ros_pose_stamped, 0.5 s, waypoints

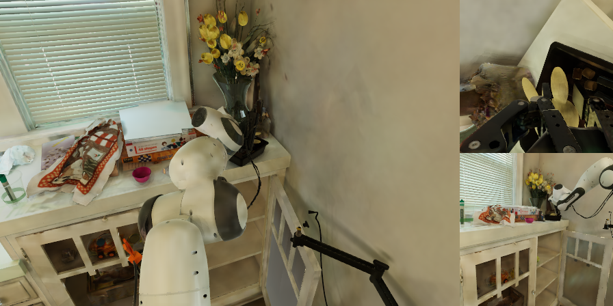R 657 -648 68, 16 -77 -61, -39 52 -76, 31. Camera -123 -2 718, 67 -46 -58, -57 -82 0
pose: {position: {x: 0.6566, y: -0.6480, z: 0.0685}, orientation: {x: 0.216, y: -0.872, z: 0.439, w: 0.018}}
gripper: {position: 0.0305}

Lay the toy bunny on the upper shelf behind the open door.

pose: {position: {x: 0.6613, y: -0.6761, z: 0.0460}, orientation: {x: 0.210, y: -0.875, z: 0.436, w: 0.024}}
gripper: {position: 0.0308}
